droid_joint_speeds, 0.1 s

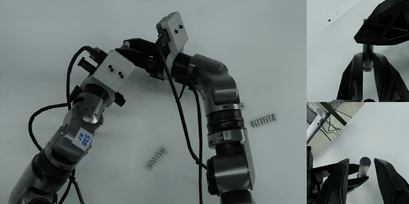R joints -63 -6 0 50 27 35 50, 386 52 121, 34 92 -19, 68 -39 -63, 31. L joints -38 25 -21 -19 -12 68 4, 371 71 96, 81 -23 -54, -46 -82 -33, 11. Camera 111 -13 969, 20 1 -98, 5 -100 0

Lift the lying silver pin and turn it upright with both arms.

[-0.02, 0.00, 0.02, 0.05, -0.02, -0.03, 0.03, 1.00, 0.00, 0.00, 0.00, 0.00, 0.00, 0.00, 0.00, 1.00]
